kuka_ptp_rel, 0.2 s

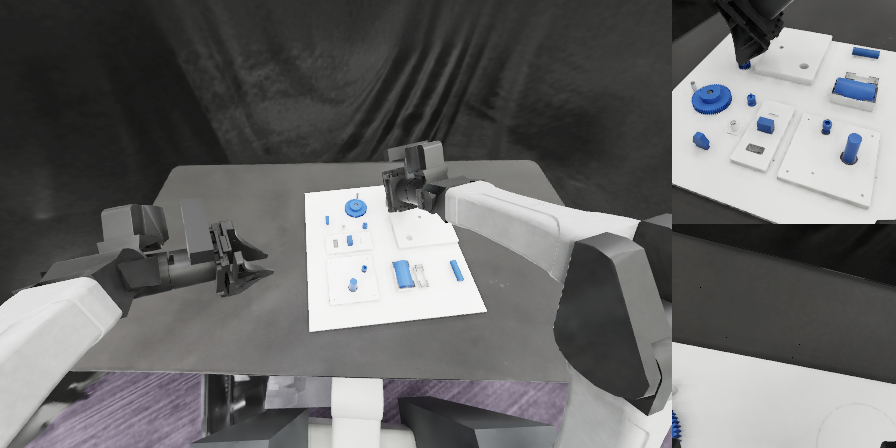R joints 13 127 93 -9 0 0, 548 -119 33, 71 18 -68, 23 -97 -1, 32. L joints 11 89 61 -35 61 61, 344 182 130, 37 -82 -43, -91 -41 0, 35. Camera 157 37 547, 54 1 -84, -4 -100 -4

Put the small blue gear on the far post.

R: PTP_REL {A1 0.09, A2 -0.05, A3 -0.07, A4 0.07, A5 0.07, A6 0.06}
L: GRIP(35.0)
